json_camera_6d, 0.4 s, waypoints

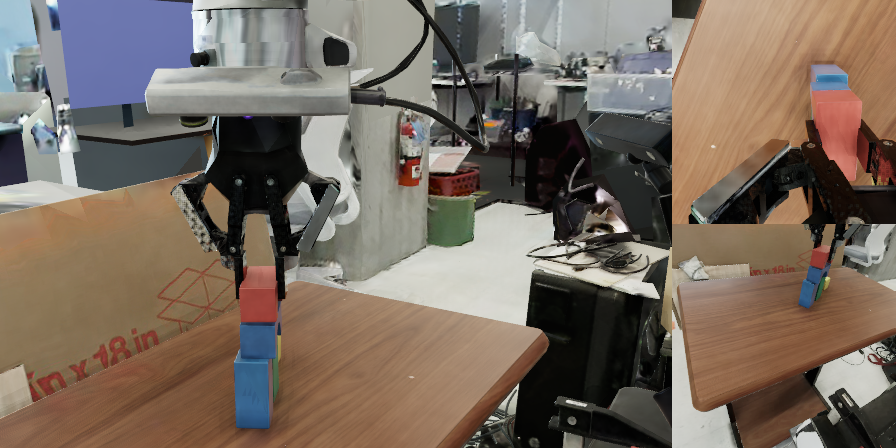R -62 49 622, 1 97 24, -100 1 3, 29. Camera 315, 0 -97 -24
{"arm": {"position": [-0.062, 0.049, 0.622], "rotation": [-0.026, 0.238, -0.971, -1.000, 0.007, 0.029], "gripper": 0.029}}

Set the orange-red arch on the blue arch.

{"arm": {"position": [-0.065, 0.055, 0.626], "rotation": [-0.019, 0.241, -0.970, -1.000, -0.001, 0.020], "gripper": 0.052}}
